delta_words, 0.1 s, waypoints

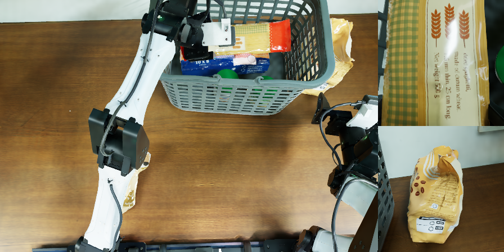R 399 742 350, 10 19 98, 99 7 -12, 118. L 56 707 513, 53 77 36, 9 38 -92, 76. Camera 893, -1 93 36, 100 1 0

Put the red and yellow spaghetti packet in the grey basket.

R left 1 near 1 tipaway 1 tipleft 1 open 1 L left 5 down 42 away 10 tipnear 1 ccw 1 tipleft 2 close 40
